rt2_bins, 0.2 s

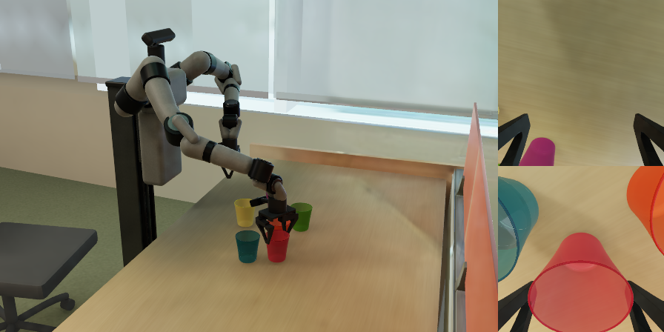R 520 -271 77, 0 -1 -100, 51 86 0, 76. L 225 88 130, 0 0 -100, -26 97 0, 89. Camera 941 -1727 863, -31 89 -34, 94 33 0

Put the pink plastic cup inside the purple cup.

0 127 131 143 128 129 129 73 128 128 128 128 128 128 0
